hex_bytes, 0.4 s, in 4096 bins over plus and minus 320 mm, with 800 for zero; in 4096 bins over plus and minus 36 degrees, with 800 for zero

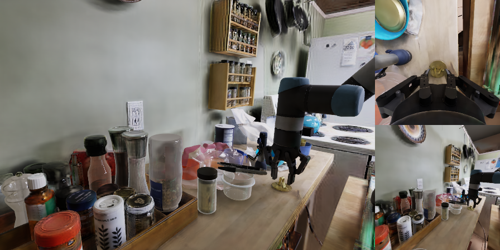R 303 283 592, -1 100 0, 65 0 -76, 40. Camera 320, 0 20 98, 100 -1 0

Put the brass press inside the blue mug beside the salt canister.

7FD7FB807809800802FFF
